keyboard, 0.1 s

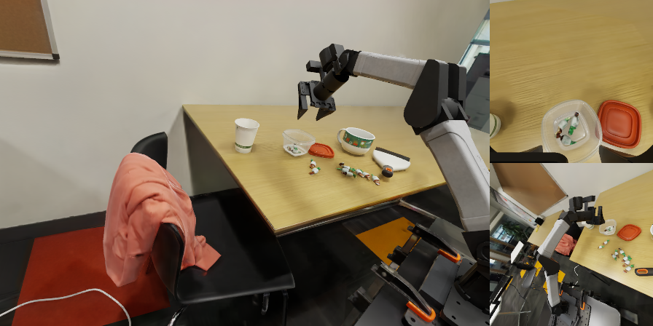R 274 251 821, -15 74 66, 97 -1 23, 73. Camera 410, 8 50 86, 99 -16 0

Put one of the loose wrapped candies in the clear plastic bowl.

-
